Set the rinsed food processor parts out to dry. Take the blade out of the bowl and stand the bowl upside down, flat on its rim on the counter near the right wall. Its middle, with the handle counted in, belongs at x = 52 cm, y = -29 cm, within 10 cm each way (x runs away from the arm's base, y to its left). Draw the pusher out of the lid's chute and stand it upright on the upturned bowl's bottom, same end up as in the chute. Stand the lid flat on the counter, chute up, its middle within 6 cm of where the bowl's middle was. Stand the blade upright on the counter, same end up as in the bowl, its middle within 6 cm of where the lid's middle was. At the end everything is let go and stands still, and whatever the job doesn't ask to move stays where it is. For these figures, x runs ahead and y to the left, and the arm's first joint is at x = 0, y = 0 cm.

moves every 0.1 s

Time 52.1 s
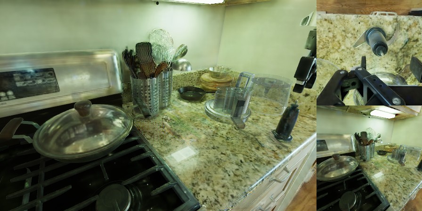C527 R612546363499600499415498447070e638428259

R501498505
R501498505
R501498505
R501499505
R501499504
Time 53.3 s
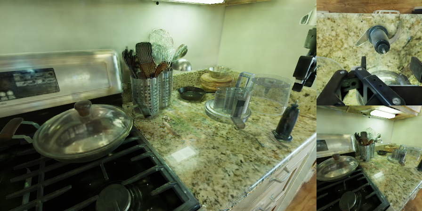C527 R612546364500600500415501448070e637428260

R500540500
R500559499
R501571497
R501563497
R501552497
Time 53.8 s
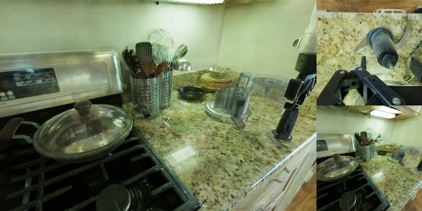C527 R612563364500600501415501448070e635427271

R501532498
R501517498
R501507498
R501502498
R501501498
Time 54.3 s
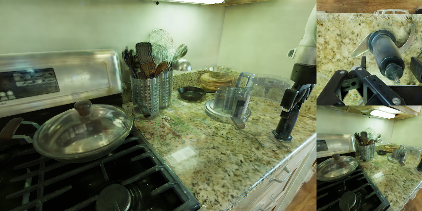C527 R612569365501600500415500448070e633428277

R501501497
R501501497
R501501498
hold
hold
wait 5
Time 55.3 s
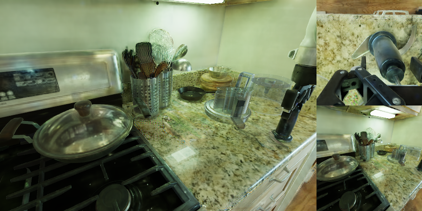C527 R612570364500600500414500448070e633428277

R499499499500499500460
R499499499500499500460
R500499500500500500460
R500499500500500500460
R500499500500500500460
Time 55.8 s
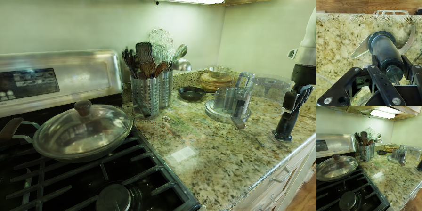C527 R612570364500600500415500448041e633428277

R500499499500500500460
R500499500500500500460
R500499500500500500460
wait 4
R501482502500502500490
R503464504500503500490
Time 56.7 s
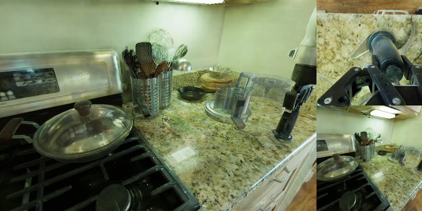C527 R612569364500600500415500448041e633428276

R511458517500513500490
R517458530500522500490
R527470547499533500490
R535484558498541500490
R538498563497543499490
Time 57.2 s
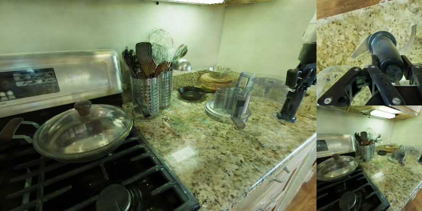C527 R620555375499600503403500476041e635428273

R536508564496543499490
R526523553496534499490
R517535542496526499490
R508538528496516499490
R503537520497510500490
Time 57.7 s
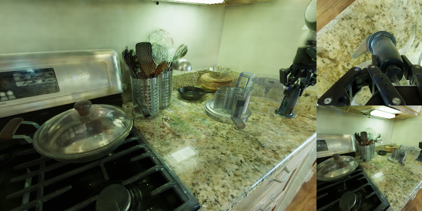C527 R629562388500600501401500510041e634430288

R501530515498506500490
R500523513499505500490
R499516512500504501490
R499513512500504501490
R499509511500504501490
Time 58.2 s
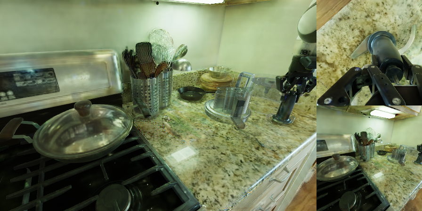C527 R629568389501600500401501512041e633432294

R499508510500504501490
R499507510500503501490
R499506510499503501490
R499506510499503501490
R499506509499503501490
R499506508499503501490
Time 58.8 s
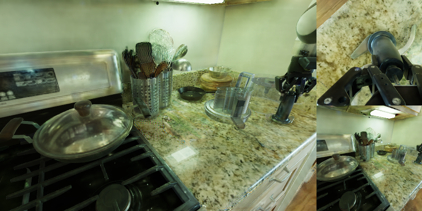C527 R629568390501600500401501513041e633433295

R498505506
R498503503
R497501501
R498499499
R498499497
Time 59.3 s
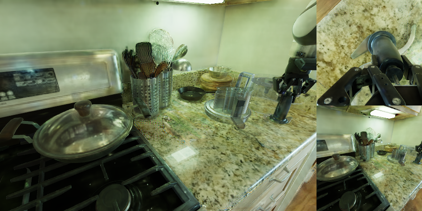C527 R629570392500600500401500515041e633434298

R499499497
R500499497
R500499497
R501499497
R501499497
R501499497
R501499497
R501499497
R501499497
R500499497
R500499498
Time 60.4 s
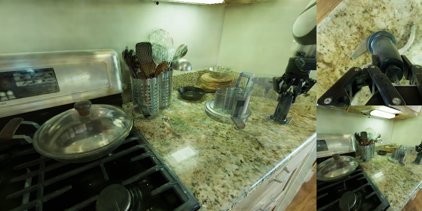C527 R629570392500600499401500515041e633434298

hold
hold
R500499499501500500530
R500499499501500500530
R500499500501500500530
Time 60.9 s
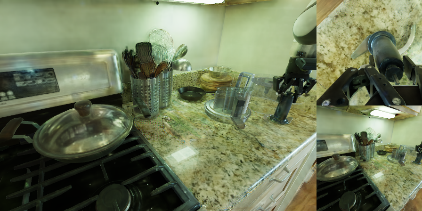C527 R629569392500600499401500515052e633433297

R500500500501500500522
R500502500500500500513
R500503500500500500505
R500503501
R500502502
